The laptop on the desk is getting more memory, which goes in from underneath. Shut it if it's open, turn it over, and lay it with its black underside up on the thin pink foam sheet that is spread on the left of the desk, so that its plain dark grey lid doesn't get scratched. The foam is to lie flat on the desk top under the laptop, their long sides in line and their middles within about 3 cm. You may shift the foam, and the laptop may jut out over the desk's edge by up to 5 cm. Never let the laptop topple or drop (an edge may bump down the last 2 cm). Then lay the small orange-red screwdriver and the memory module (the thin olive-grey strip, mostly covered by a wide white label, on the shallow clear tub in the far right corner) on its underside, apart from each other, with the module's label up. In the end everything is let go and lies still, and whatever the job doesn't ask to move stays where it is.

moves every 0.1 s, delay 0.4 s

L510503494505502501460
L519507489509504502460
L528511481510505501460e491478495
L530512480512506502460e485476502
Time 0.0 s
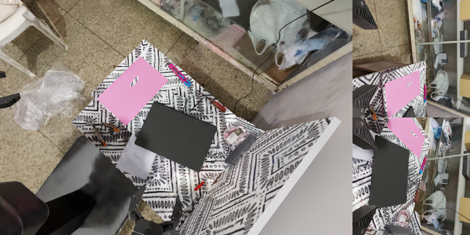C579 R489664224523561576595501470108e412610115 L349665318562559552565498424108e280619205

L524513480507506502465
L524512481507505501476
L527511482512505502487e487494514
L523510483508504501495e482493519
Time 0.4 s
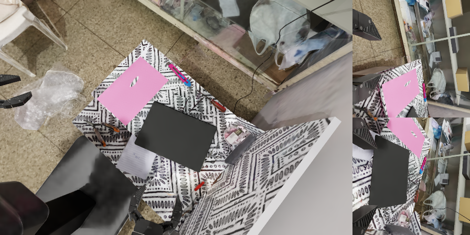C579 R489664224523561576595501470108e412610115 L357667314563552558561513422067e279615203

L524512481507506502500
L528511482512506503500
L524509485509505501500
L524509485508505500500e497511513
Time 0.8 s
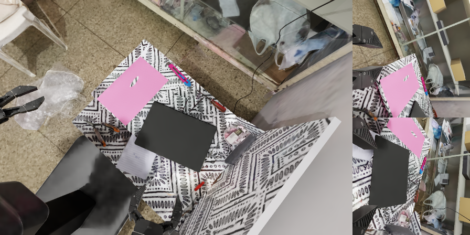C579 R489664224523561576595501470108e412610115 L366671308565545561555527421039e276612206

L528509484512505502500e498515515
L524508484509505501500
L525508485509505501500
L528510484512505503500
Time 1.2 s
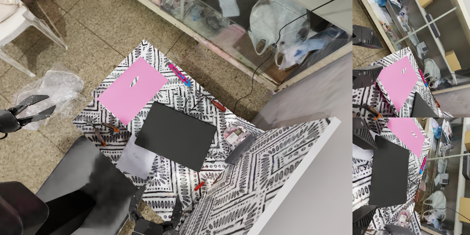C579 R489664224523561576595501470108e412610115 L376675302569538562547541422038e274615210

L524507486509505501500
L524507486509505501500
L527510485513505502500
L524508486509504501500
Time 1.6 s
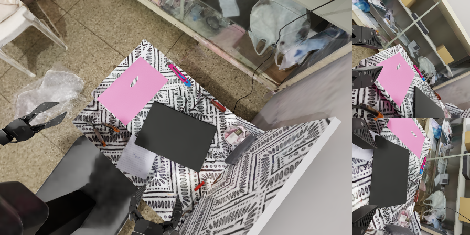C579 R489664224523561576595501470108e412610115 L386679296572530563540556427038e275620214

L524508486509505501500
L527509485512505502500
L523508487509504502500
L524508487509504502500
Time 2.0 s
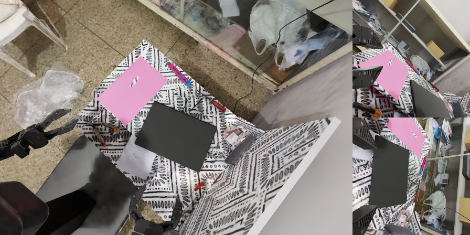C579 R489664224523561576595501470108e412610115 L396682289576522562533568435038e279627216

L527509485513505502500e512518512
L523508487509504501500e509515512
L524509486509505502500
L528510484512505503500
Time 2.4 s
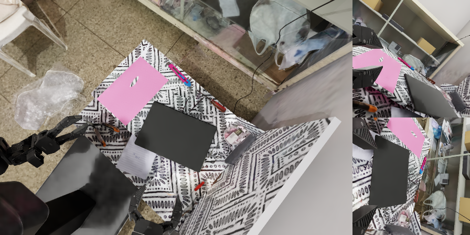C579 R489664224523561576595501470108e412610115 L405685283579515559526579444038e284634217

L524508487510504502500
L523510487509504502500
L526513485511504503500e517516511
L525512485510504503500e516515513
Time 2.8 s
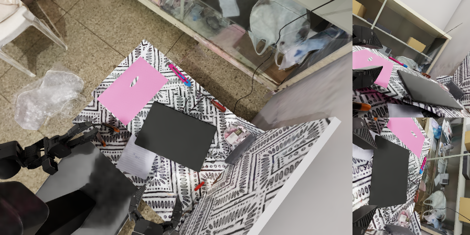C579 R489664224523561576595501470108e412610115 L415689277583508555520588457038e289640221

L525513484510504503500
L526517484510503503500
L520513487507502502500
L519515488507501503500e518511509
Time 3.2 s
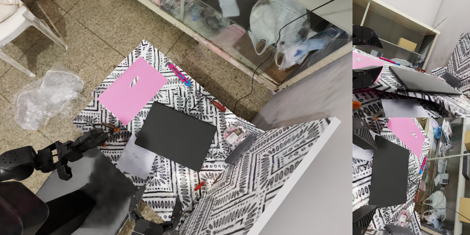C579 R489664224523561576595501470108e412610115 L425693271586504551514594470038e296646223

L522519487508501504500e523513511
L520513486506502502500
L516512489505501502500
L514514491505500503500
